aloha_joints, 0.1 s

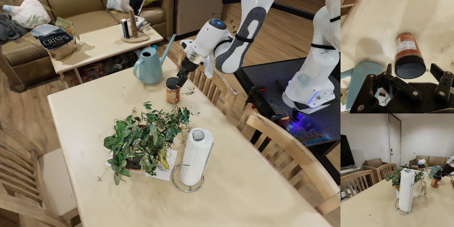R joints -8 26 -9 -136 -3 189 10, 577 -180 124, 40 -17 -90, 40 92 1, 87. Camera 783 587 816, -14 -63 -76, -97 22 -1
[-0.148, 0.460, -0.149, -2.378, -0.046, 3.296, 0.166, 0.99]

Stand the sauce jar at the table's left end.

[-0.170, 0.559, -0.133, -2.301, -0.048, 3.323, 0.163, 0.99]
